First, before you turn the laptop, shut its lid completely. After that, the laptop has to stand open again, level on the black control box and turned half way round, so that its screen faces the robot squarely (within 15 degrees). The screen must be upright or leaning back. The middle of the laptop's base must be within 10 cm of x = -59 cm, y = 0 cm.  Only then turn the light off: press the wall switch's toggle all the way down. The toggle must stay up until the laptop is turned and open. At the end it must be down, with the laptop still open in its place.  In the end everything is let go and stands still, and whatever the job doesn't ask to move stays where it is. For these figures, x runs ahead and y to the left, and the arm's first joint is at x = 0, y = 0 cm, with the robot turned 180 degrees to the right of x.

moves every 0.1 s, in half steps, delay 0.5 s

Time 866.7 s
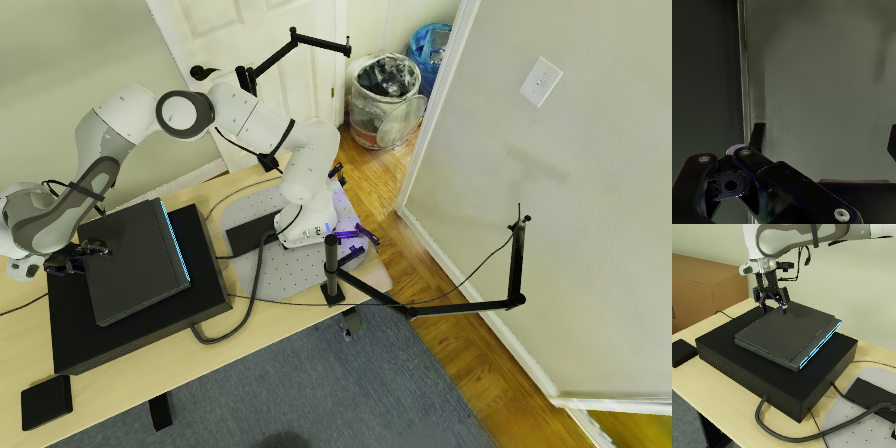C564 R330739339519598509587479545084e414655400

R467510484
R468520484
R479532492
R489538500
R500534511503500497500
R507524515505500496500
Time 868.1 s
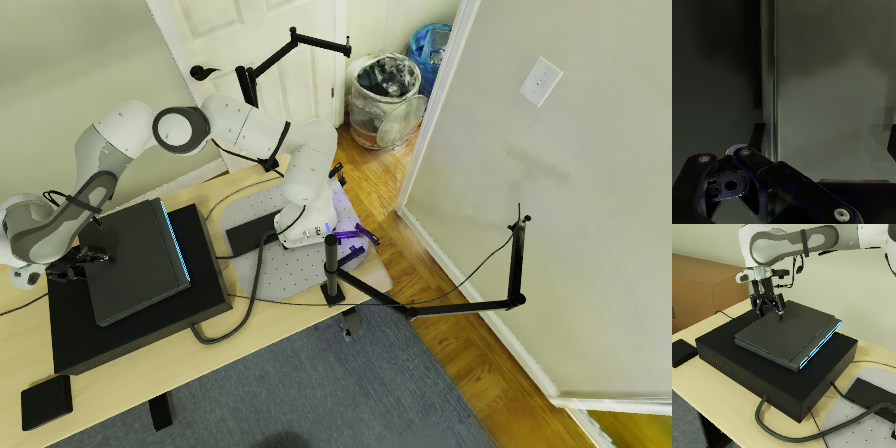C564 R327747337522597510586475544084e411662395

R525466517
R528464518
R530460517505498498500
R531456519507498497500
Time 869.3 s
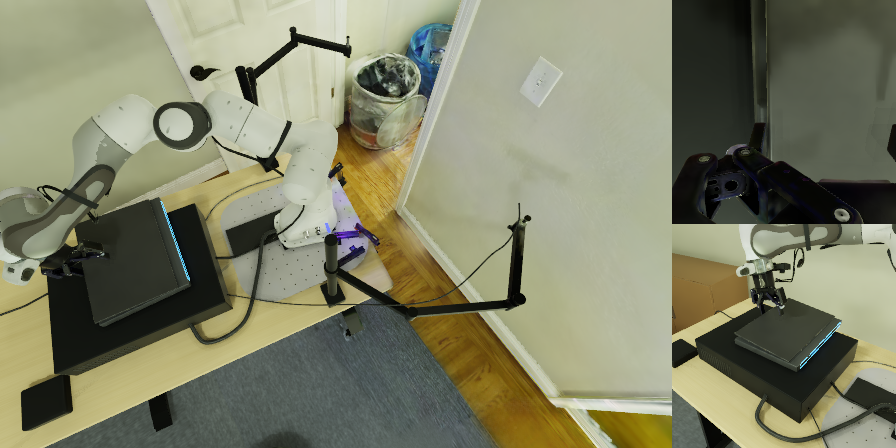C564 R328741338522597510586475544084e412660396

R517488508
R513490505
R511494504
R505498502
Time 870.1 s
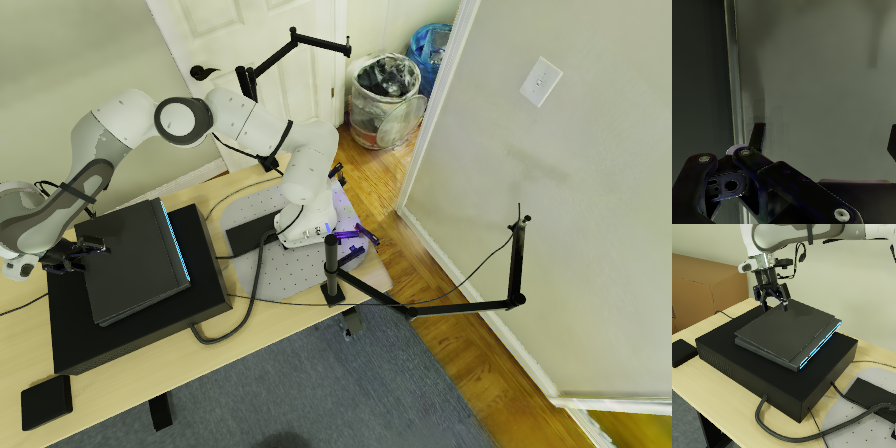C564 R331737340525596512585472544084e413657397

R497502497
R497502497
R497502497
R497502497
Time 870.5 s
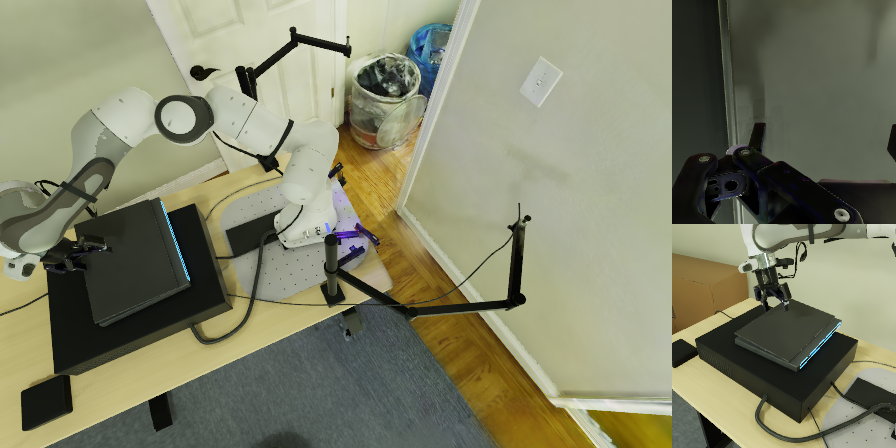C564 R332736340525596512585472544084e413656397

R497502497
R482504490
R468504484
R454506477
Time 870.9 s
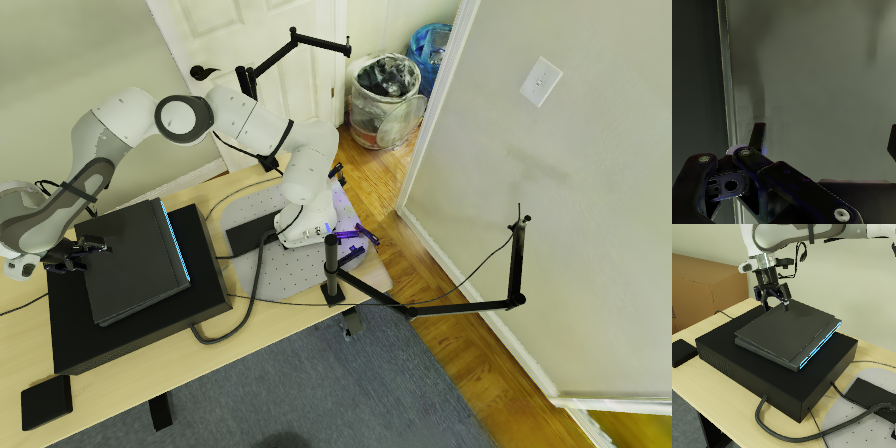C564 R332736340525596512585472544084e413657397

R446510474
R459528481
R470542492
R484554503
R490558511
R499544516504496498500
R504530518504496498500
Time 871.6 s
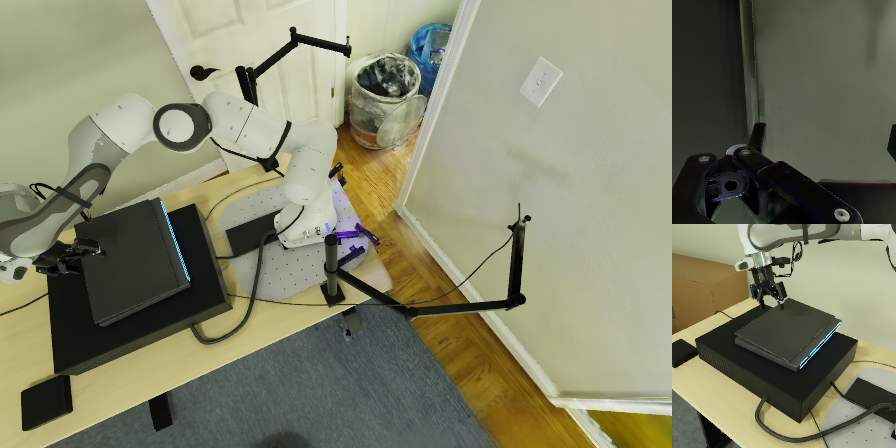C564 R328736337524596511587474543084e412659393

R509516520505496498500
R514508522505494498500
R518496520507496497500
R521486521507496497500
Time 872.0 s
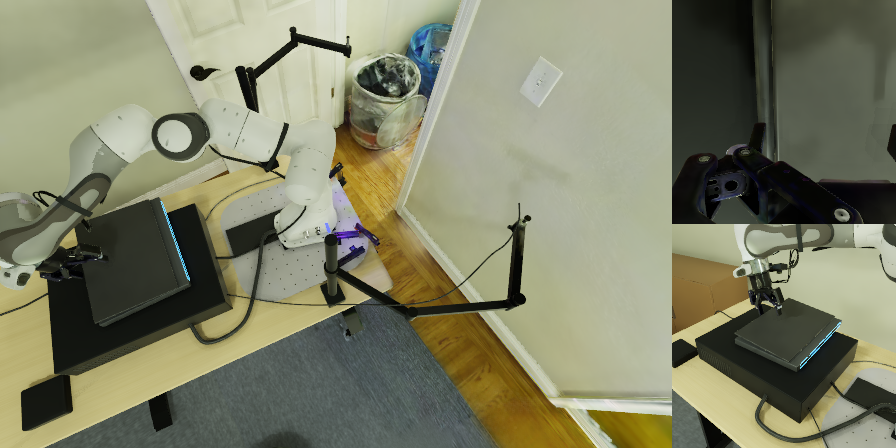C564 R328742336526596511586471542084e410663390

R523470521507496497500
R523456522507496497500
R529432526508496494500
R535414528511496491500
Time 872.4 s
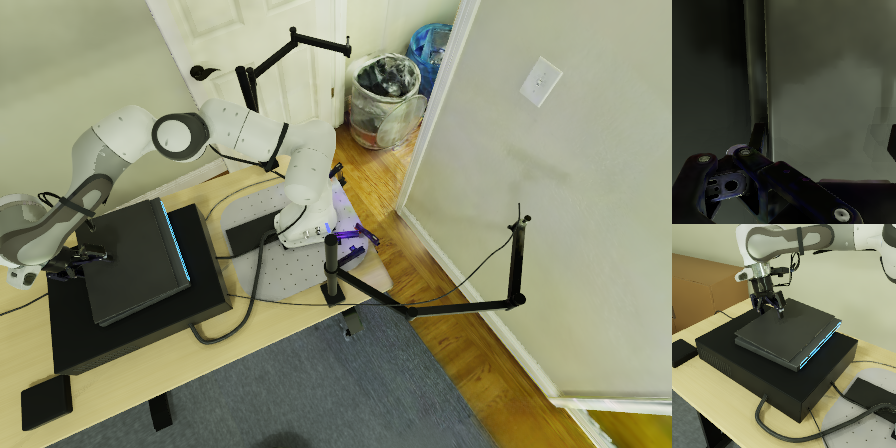C564 R329745337528595512585470542084e410664391

R544396533513496485500
R551386536514496483500
R566376543513496481500
R576372547512496479500
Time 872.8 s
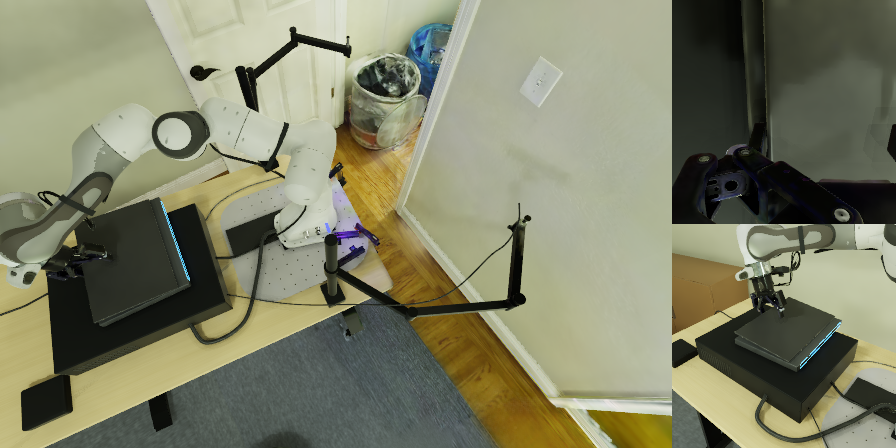C564 R329743337528595511585470542084e410663392

R591374555511496482500
R602378561508496483500
R600392560508496488500
R596402557507498490500
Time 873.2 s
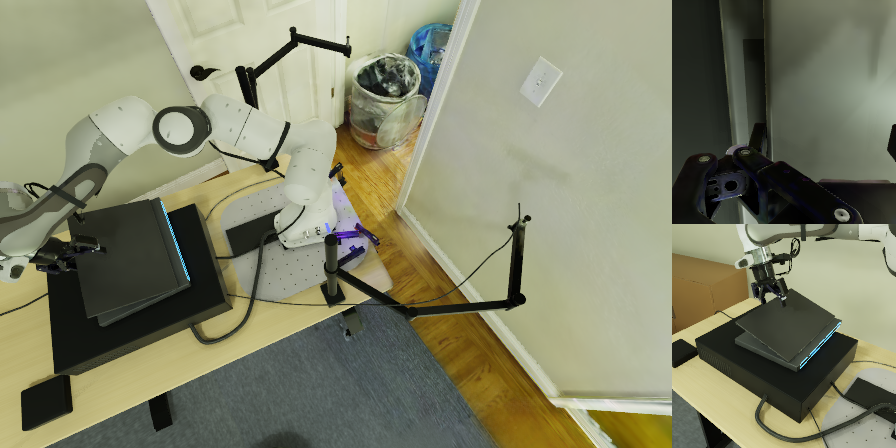C564 R332730339530594514585467542084e412659392

R571436545508498494460
R550464532509498496460
R532486523509498496460
R525500517506498495460
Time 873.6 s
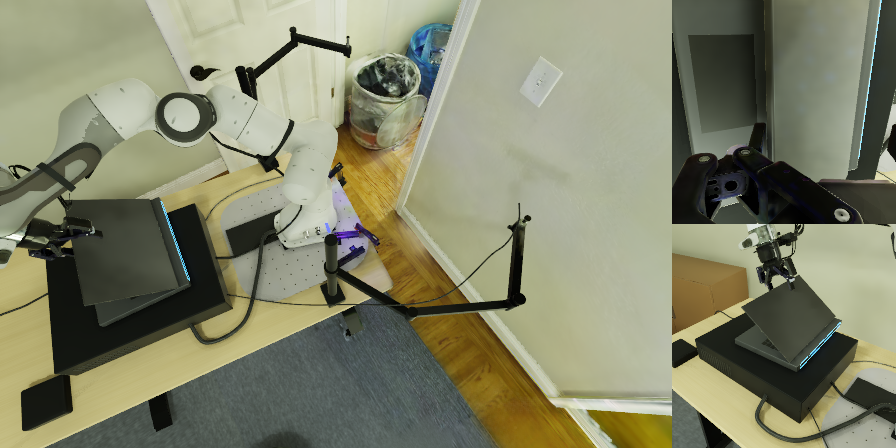C564 R341712344535592516582462542084e416651394

R523504516506500493460
R520504515504500494460
R517500512505500496460
R511496510503500497462
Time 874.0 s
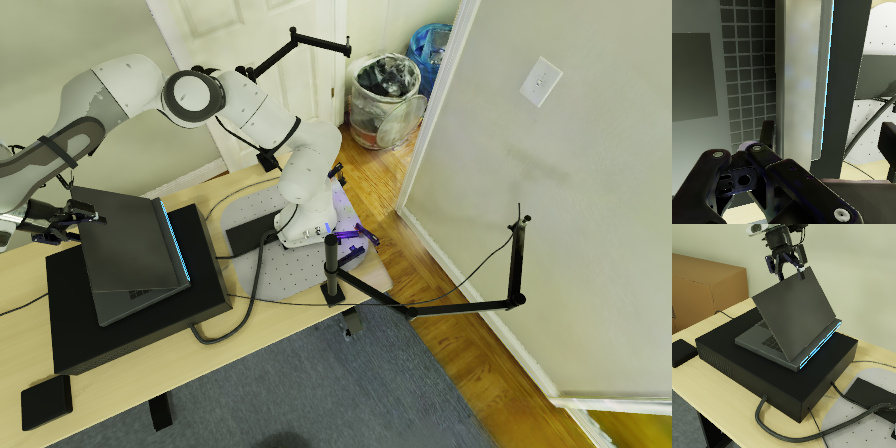C564 R348702348536592516582461542069e421643401

R507494506502500499471
R503492501500500500480
R500494500501500502489
R498496501501500502494
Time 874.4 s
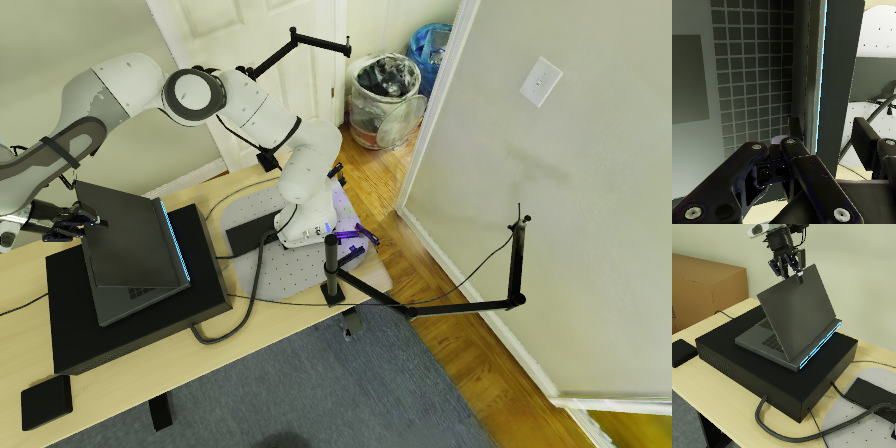C564 R350703349537591518581459542034e422643401

R497496499500500500494
R497496499500500500494
R497496499
R497496499
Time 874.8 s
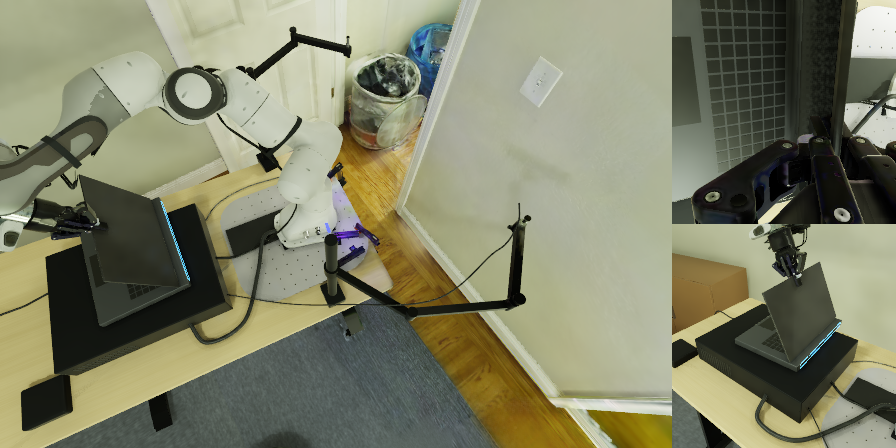C564 R352703350538590519580457541007e422642402

R497496499
R497496499
R497496499
R497496499
R497496499
R497496499
R497496499
R497496499
R495496498
R495496498
R495496498
R495498498
R495498498
R495498498
R495498498
R495484498
R495470498
R495456498
R495446498
R496442500
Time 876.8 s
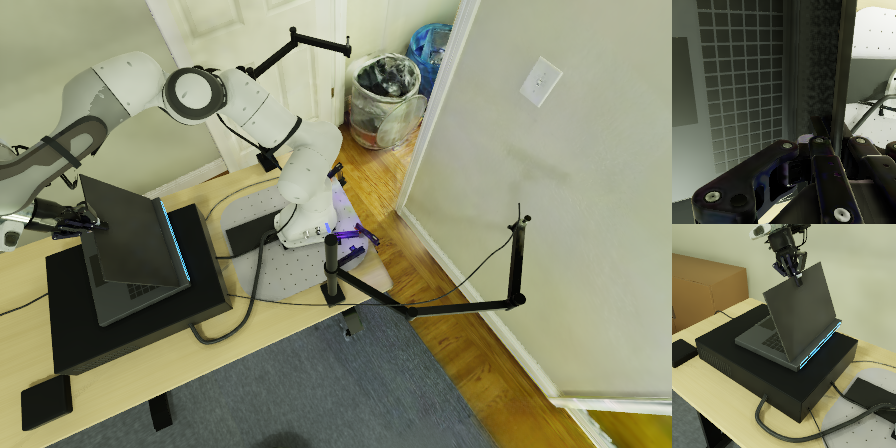C564 R352702350539590520580456541007e422642401

R496440502
R499452503
R500464504
R501476506
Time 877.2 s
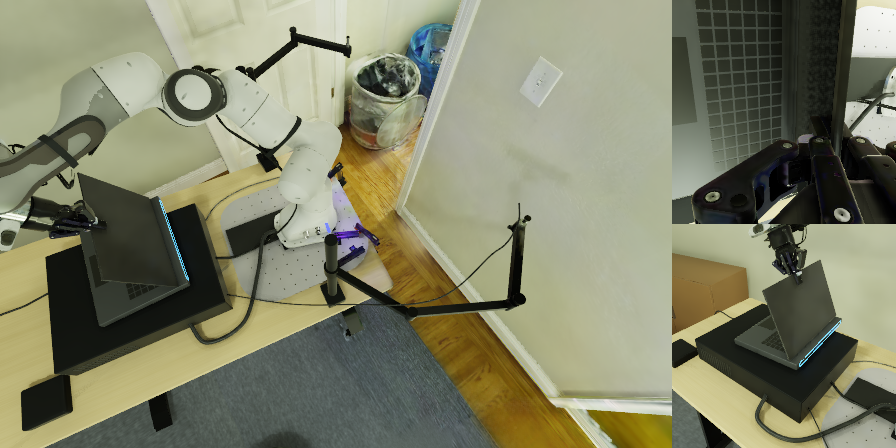C564 R352700350539590520580456541007e422642400

R503482507
R504486509
R504486509
R504486509
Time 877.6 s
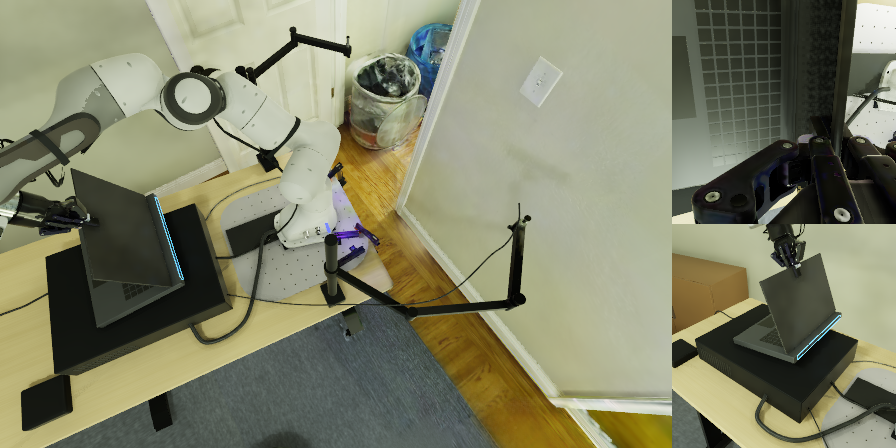C564 R351694349539590519581457540007e422642398

R503488507
R503490507
R502496505
R502500505
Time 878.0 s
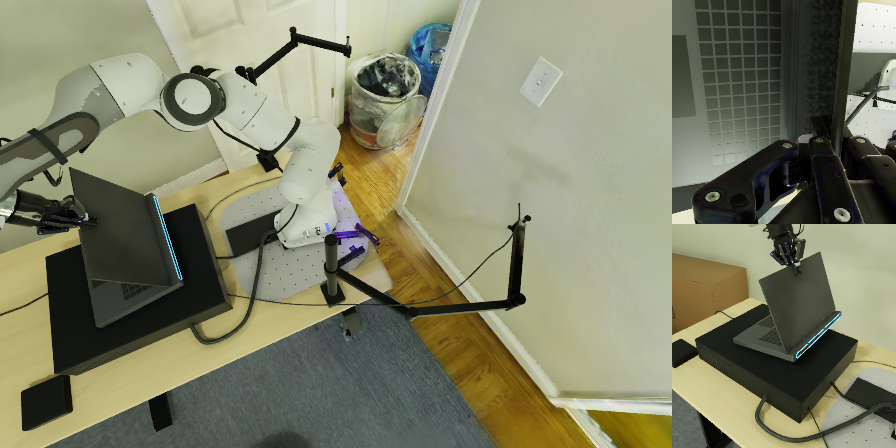C564 R351693349539590518581457540007e422642397

R502504504
R503504503
R503504503
R503504503
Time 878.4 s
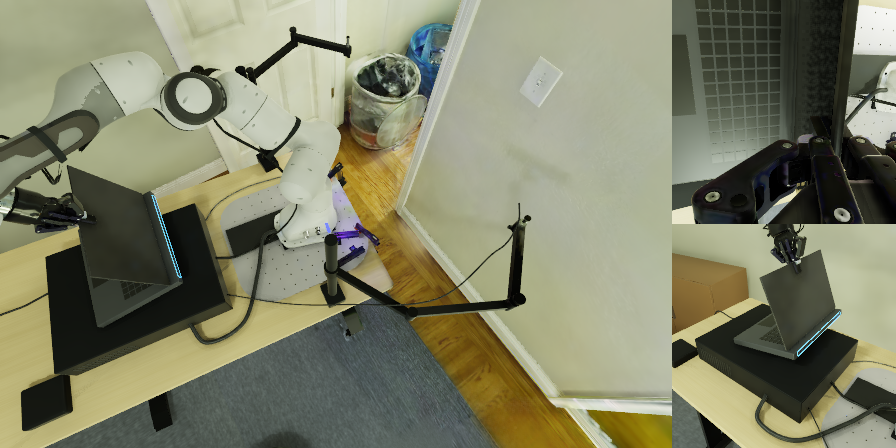C564 R351691349538591519581458541007e422641397

R503504503
R503504503
R503504501
R503504501
R503504501
R522504495501512502494
R542504485501522502494
R562502476501534502494
R573502471500540500494
R579500462500544500494
R581500456500546500494
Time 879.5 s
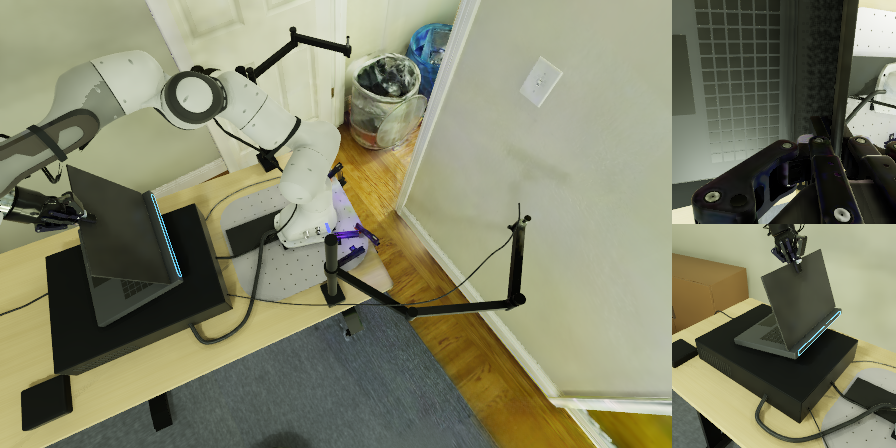C564 R351691350538591519580458542007e423641398

R582498449501548502494
R582498443498550501494
R580498435498550501493
R580496429498552501493
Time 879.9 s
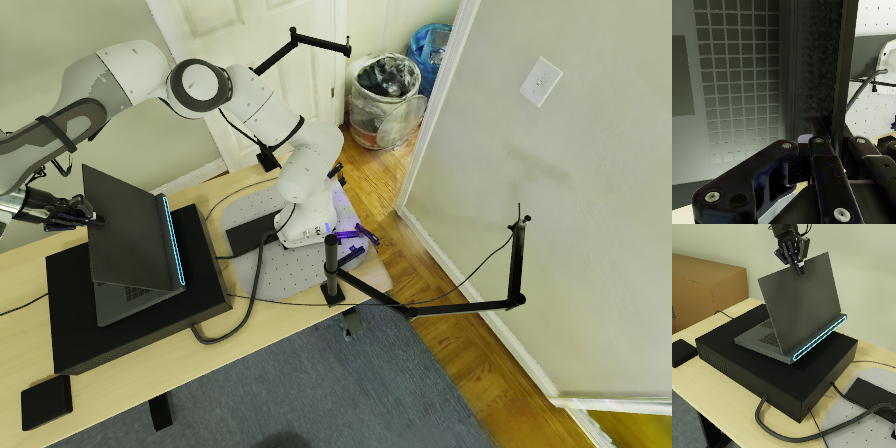C564 R358691348540591514585458531007e426638404

R575494420496556500493
R571492410496558500493
R563490406494558501493
R556486400491560500493
